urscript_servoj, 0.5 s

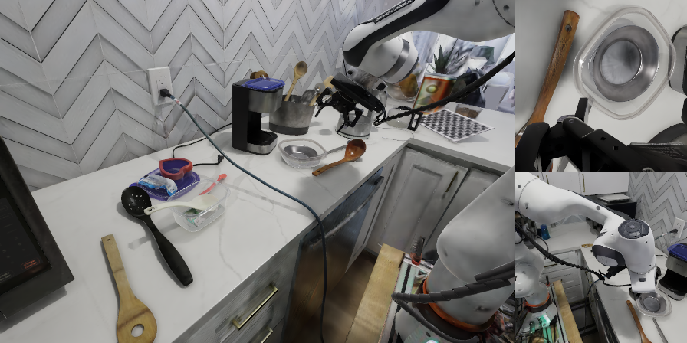R joints -23 -12 -19 -132 21 135 28, 445 -325 161, 40 5 -91, 91 12 41, 87. Camera 157 495 478, 48 -70 -53, -80 -59 5
servoj([-0.3960, -0.2164, -0.3281, -2.2978, 0.3661, 2.3557, 0.4813])
rq_move(1)

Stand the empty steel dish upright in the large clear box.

servoj([-0.4033, -0.2077, -0.3194, -2.2864, 0.3671, 2.3510, 0.4813])
